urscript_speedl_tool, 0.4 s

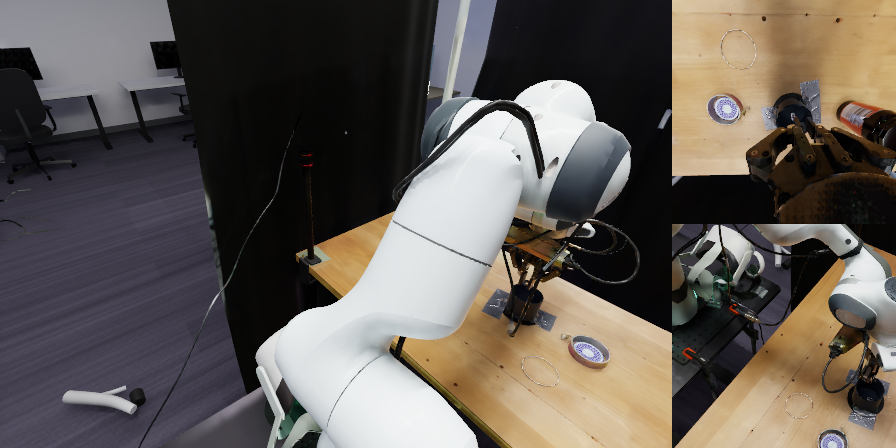R 506 614 690, -1 100 1, -61 -1 79, 19. Camera 722, 0 53 85, 100 0 0

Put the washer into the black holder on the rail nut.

speedl(in_tool([0.002, 0.000, 0.064, 0.00, 0.01, 0.00]), a=5)
rq_move(255)
